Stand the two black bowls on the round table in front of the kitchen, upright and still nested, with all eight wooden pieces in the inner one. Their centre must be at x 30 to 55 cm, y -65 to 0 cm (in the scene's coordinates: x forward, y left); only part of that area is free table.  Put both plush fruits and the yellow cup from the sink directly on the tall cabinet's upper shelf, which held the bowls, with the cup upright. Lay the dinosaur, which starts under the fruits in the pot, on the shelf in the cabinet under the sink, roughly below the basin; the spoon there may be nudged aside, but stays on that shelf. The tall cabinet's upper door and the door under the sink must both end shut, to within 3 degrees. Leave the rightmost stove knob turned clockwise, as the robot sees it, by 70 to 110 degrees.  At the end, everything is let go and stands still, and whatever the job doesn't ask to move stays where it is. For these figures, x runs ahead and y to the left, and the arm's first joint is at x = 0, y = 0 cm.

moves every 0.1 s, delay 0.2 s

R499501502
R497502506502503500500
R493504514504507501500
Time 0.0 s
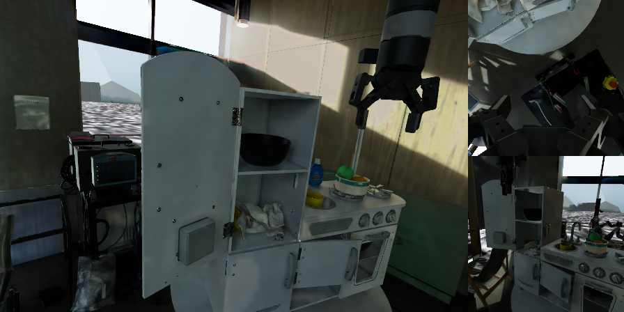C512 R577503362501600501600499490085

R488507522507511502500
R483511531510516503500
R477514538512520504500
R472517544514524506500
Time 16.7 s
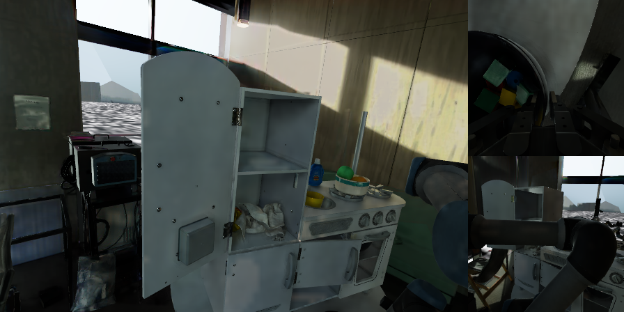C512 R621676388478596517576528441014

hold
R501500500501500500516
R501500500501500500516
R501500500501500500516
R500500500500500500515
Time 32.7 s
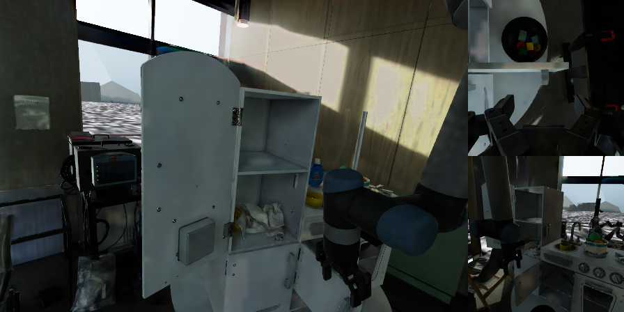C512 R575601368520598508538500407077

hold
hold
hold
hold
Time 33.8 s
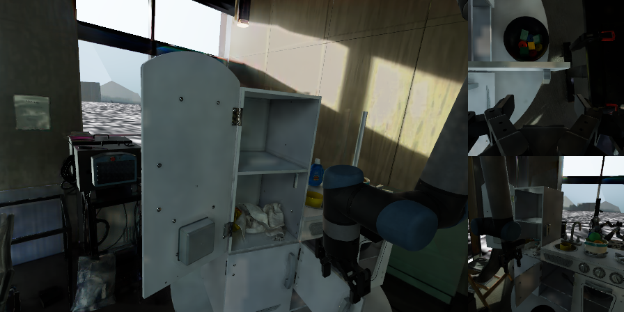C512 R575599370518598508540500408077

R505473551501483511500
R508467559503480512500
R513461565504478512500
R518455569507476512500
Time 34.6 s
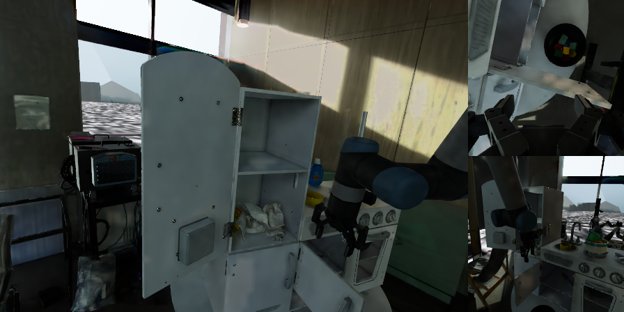C512 R579583397497599516566514426077

R544435566517473505500
R546435561518474503500
R547436554518476502500
R546439548518478500500
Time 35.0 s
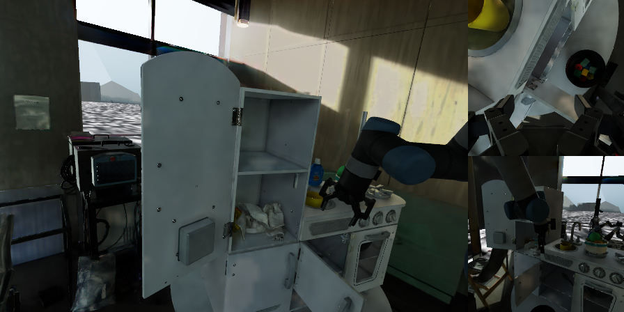C512 R589569413486595526579527445077

R543444540517481499500
R539451533515483498500
R532460525512487498500
R524471518509490498500
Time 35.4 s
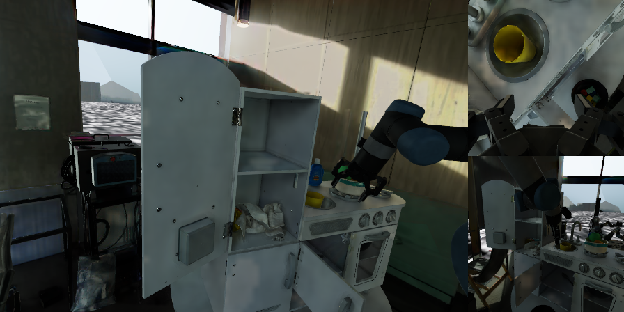C512 R599554425480591537587533464077

R516481511506494499500
R509489506503496500500
R505494503
R503497502
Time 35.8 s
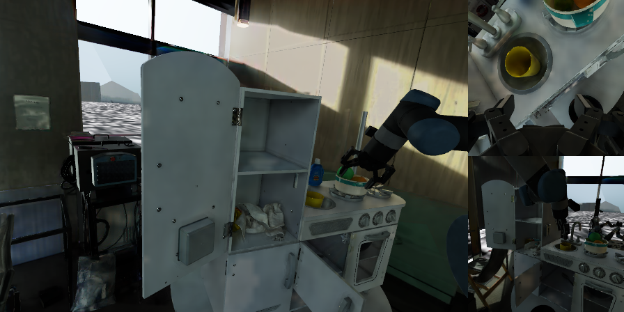C512 R604548429479588542590534473077

R502498501
hold
R503499507501499500500
R508497524504494500500
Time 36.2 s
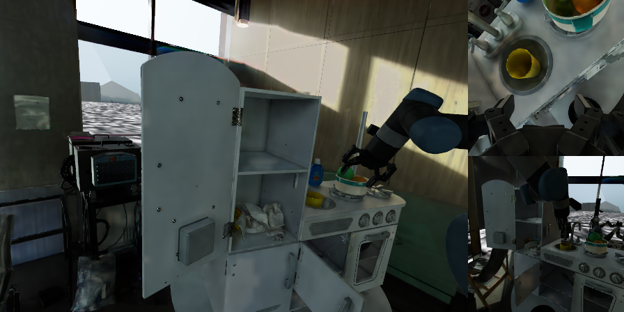C512 R605547429478588542590535474077

R516496548507488501500
R527496573512481501500
R538497593516476501500
R547499603519473500500
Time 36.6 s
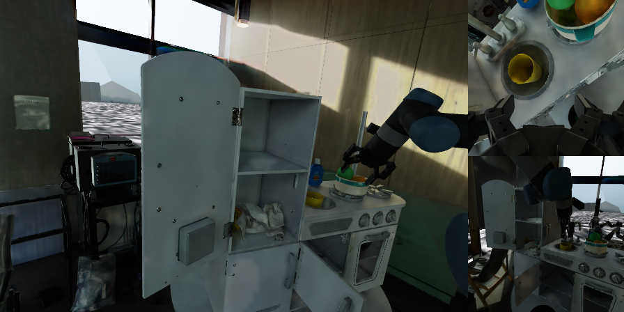C512 R607546436475586544591536481077

R553502603520473499500
R552505592520476498500
R543507571516481498500
R530507547511487499500
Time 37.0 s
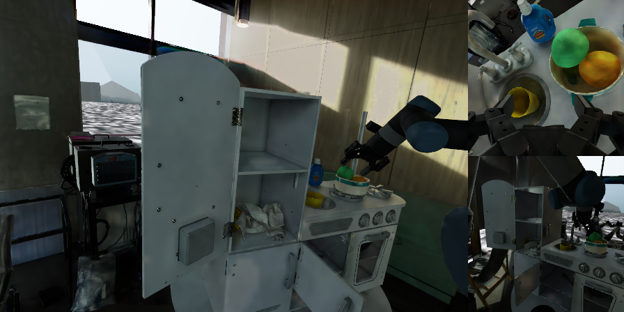C512 R618545460464579550593537508077

R518506527507493499500
R509505514503496500500
R504505506
R502504503
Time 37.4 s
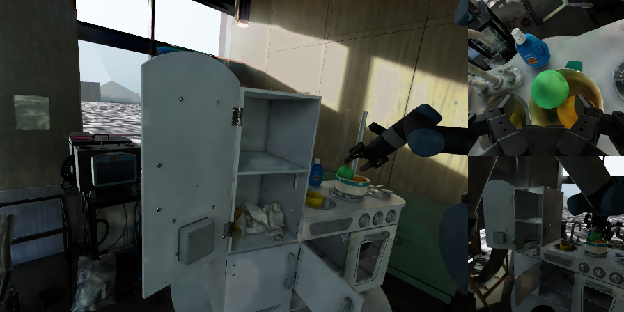C512 R625545471460574553592535521077

R500504501
R500504500
R499503500
R499502500
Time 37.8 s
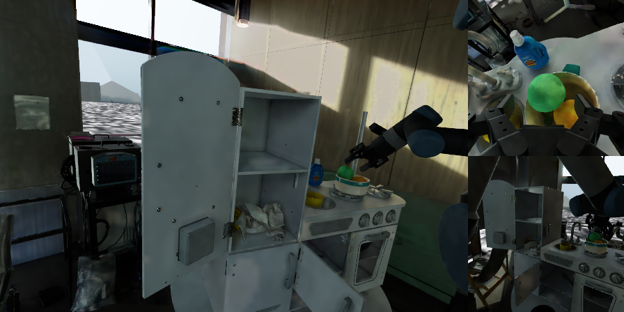C512 R626546472459574553591535522077

hold
hold
hold
hold
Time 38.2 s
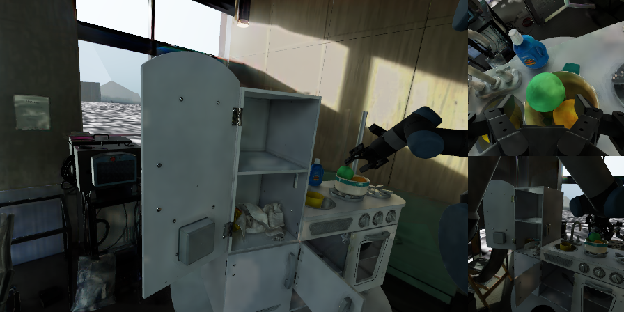C512 R626547472459574553591535521077

R498504502
R496509505
R495514507
R493517510
R492518512
R491518512
R493513510
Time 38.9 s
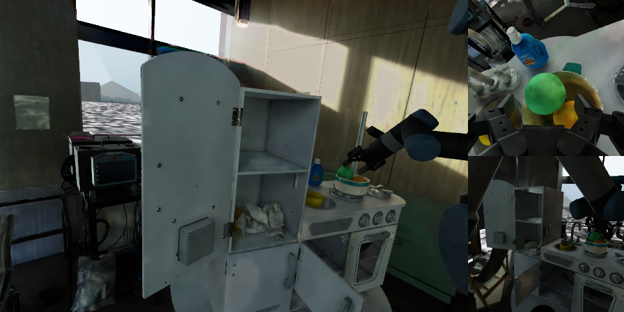C512 R624550474459574553591535521077

R494512509
R494511508
R496508506
R497506504
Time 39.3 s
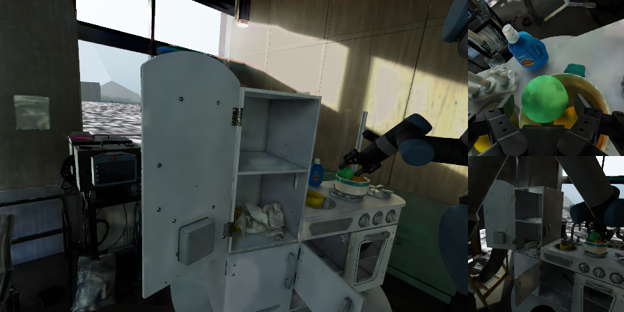C512 R623553476459574553591535521077

R498503503501500499476
R499501502501500499476
R500500501501500499460
R500500501500500500460
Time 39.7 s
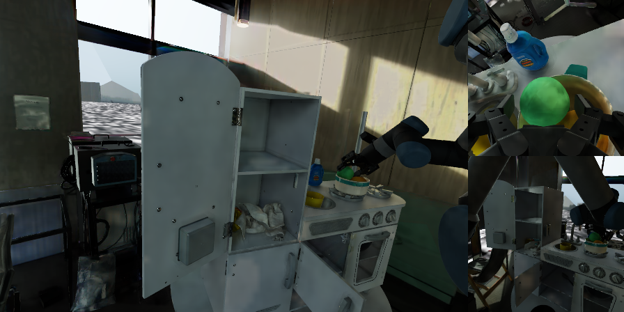C512 R622555477459574553591535521076

R500501500500500500467
R500501500500500500478
R502496496500500500481
R505491493500500500481
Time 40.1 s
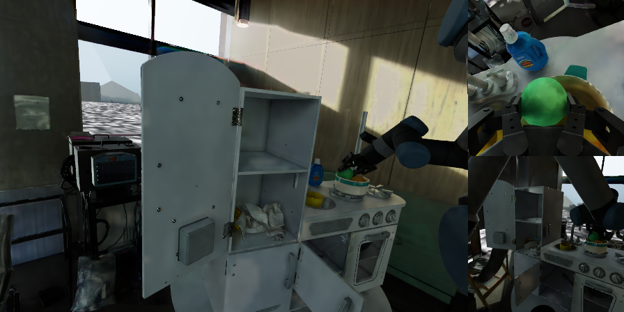C512 R622555477460574553591534521049

R507487490500500500481
R507486490
R507482491
R506480492
R505477493
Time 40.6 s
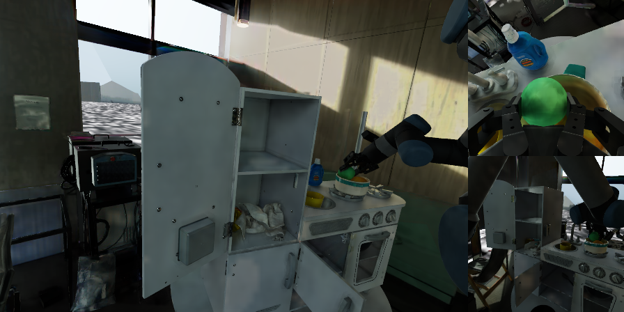C512 R623553476460574553592534521049

R504479494
R503484495
R502489496
R502493497
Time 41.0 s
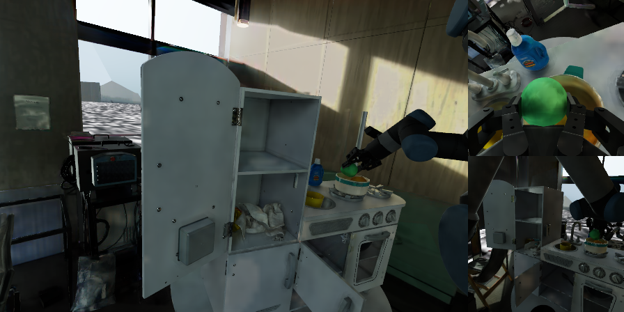C512 R624548474460575553592534521049

R501495498
R501497498
R501498499
hold
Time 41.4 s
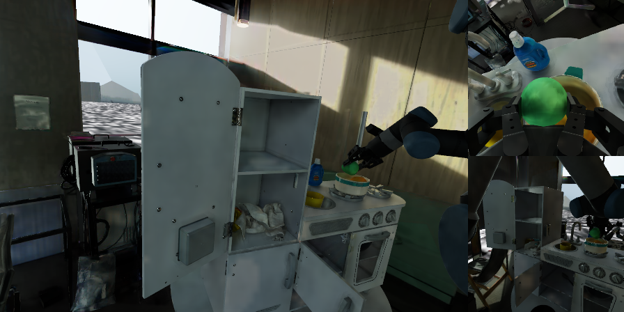C512 R624547474460574553592534521049

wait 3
R493500497
R475497486500501496490
R450493468500502492490
R423487445501503487490
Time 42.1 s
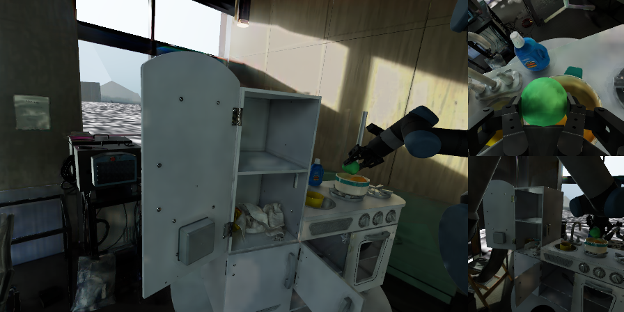C512 R624546473460574553592534521049

R402480420503505483490
R418483430503504485490
R414478411506506484490
R416474392510508484490
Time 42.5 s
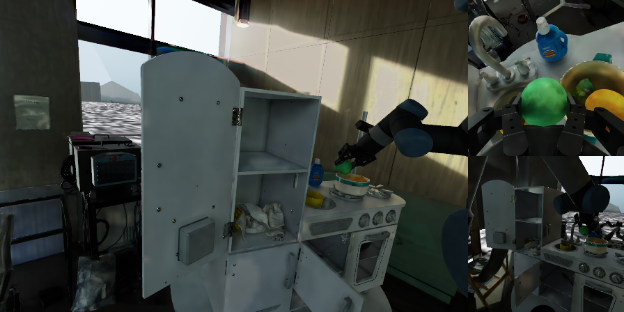C512 R605543460470578555595524519049

R434479410509507488490
R437475392513509489490
R447473381517510491490
R461478403514508493490
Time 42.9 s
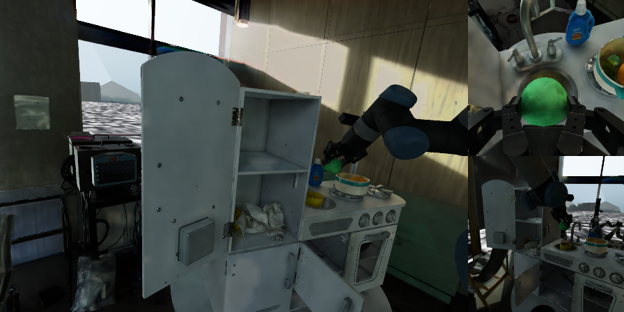C512 R587538437482577561598511515049

R469477395516509495490
R480478397517509497490
R487480402516509499490
R494484419514508500490
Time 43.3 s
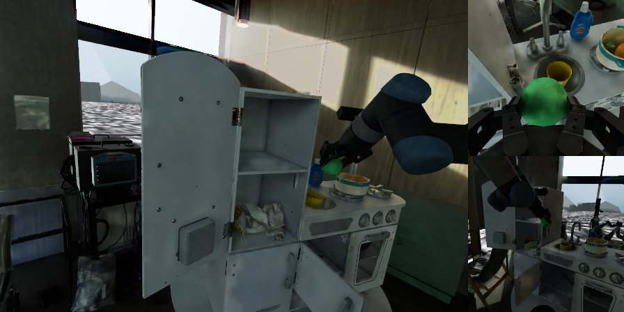C512 R578532412491569572600503509049

R498489444510505501490
R500494466506503501490
R500497482503502501490
R500499492
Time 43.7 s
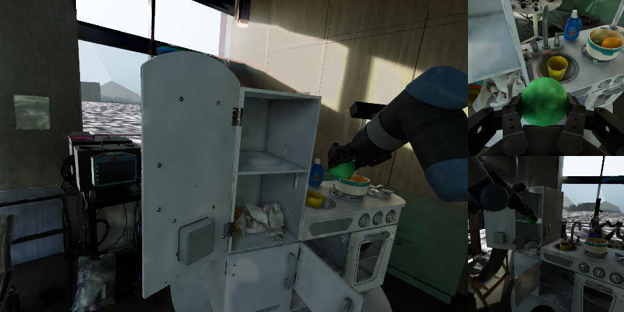C512 R576529394496561579600503503049

R499499496
hold
hold
hold
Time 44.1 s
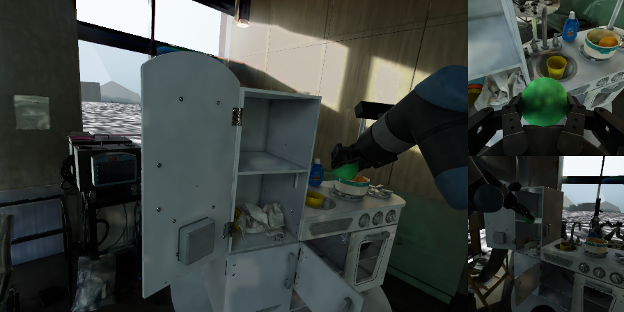C512 R576529392496560580600503502049

R493498507501497500490
R474493524502490502490
R446487547505480503490
R415482571508469505490
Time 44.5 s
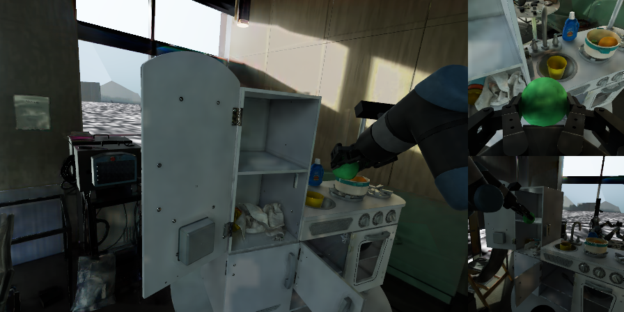C512 R575528392495560580600503503049

R388480589512459506490
R406485574511466505490
R396490575514462505490
R393497570516460505490
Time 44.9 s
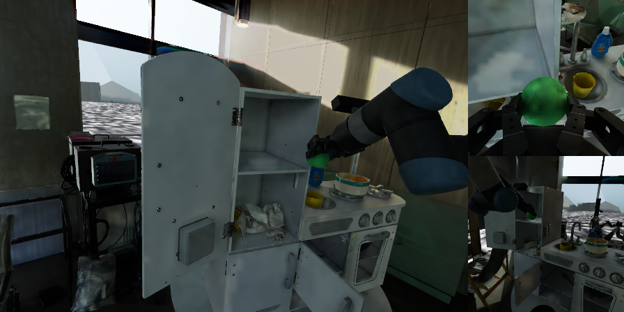C512 R555524409472554579596507529049

R391504565519458505490
R399510556519459505490
R420512541516467504490
R447511526511477502490
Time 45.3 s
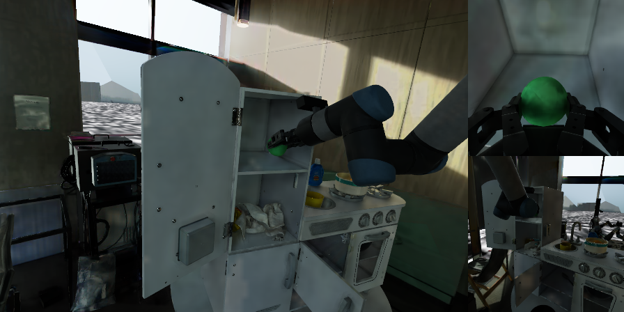C512 R530523425445542572581505558049

R469508514507486501490
R484505508504493500490
R492503504502497500490
R496502503
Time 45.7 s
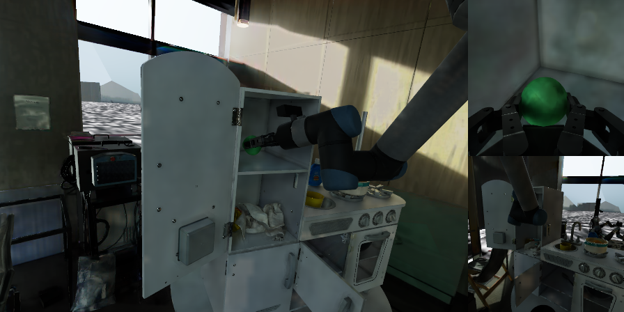C512 R518525430432535565569501572049

R498502502
R499501502
hold
hold
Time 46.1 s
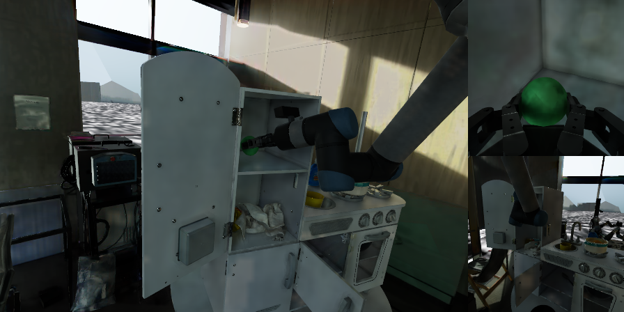C512 R517526431431534564568500573049

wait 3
R497502504500502500490
R493505507500504500490
R489506511500505500490
R486508513500506500490
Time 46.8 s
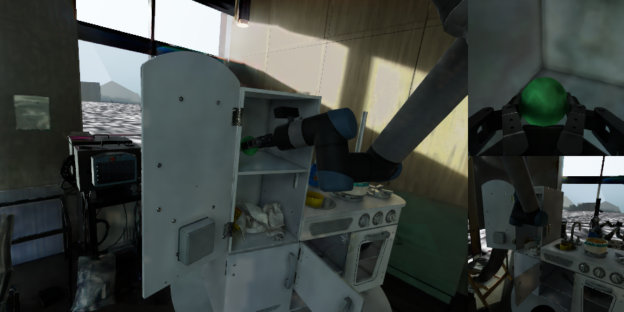C512 R516526431432534565569500573049

R485509514500507500490
R486509513500506500490
R488510511500505500490
R490511509500503500490
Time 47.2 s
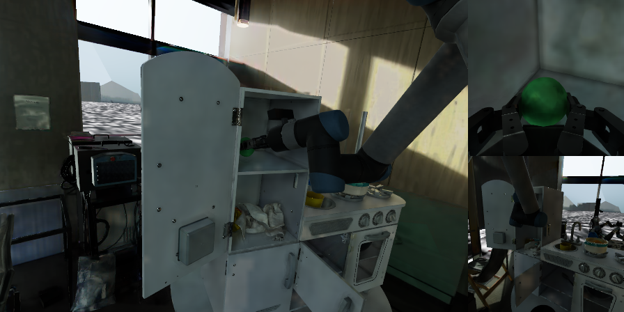C512 R513528434435534568572500569049

R493509506500502500514
R496506504
R498504502500501501523
R499502501500501501523
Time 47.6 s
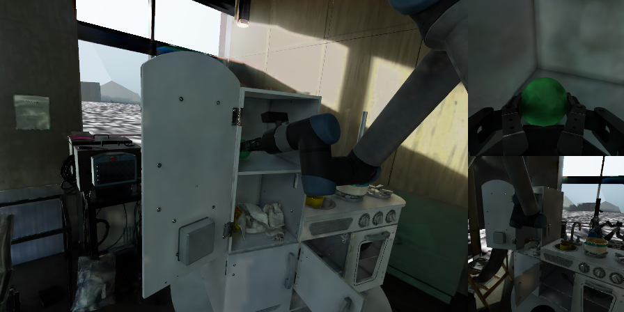C512 R511530436437534569574499567049

R503500497500499501517
R506499493500498500508
R509498490500497500500
R511498489500496500500
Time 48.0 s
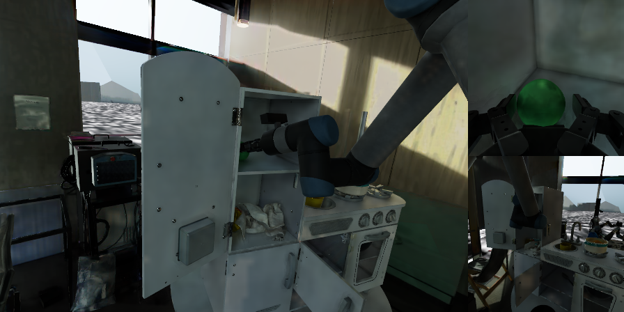C512 R511531436437534569574500567072

R512496489500496500500
R512496489500496500500
R511495490500496500500
R510495491500497500500
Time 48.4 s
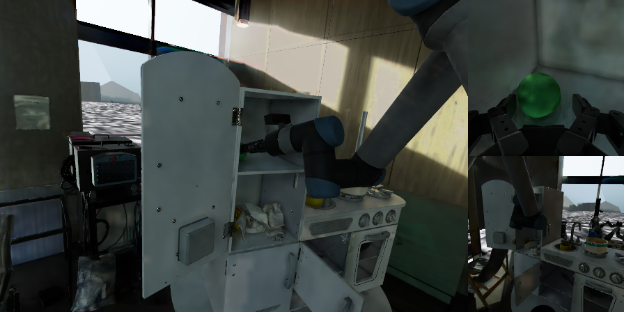C512 R513531434435534567572500570072

R509495492500497500500
R509495492
R508496493
R507491494501498500489
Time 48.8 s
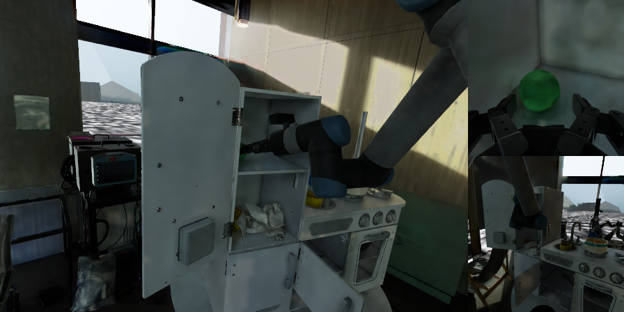C512 R515530432433534565570500572072

R507485494501498500489
R506482495501498500489
R505484496
R503488497
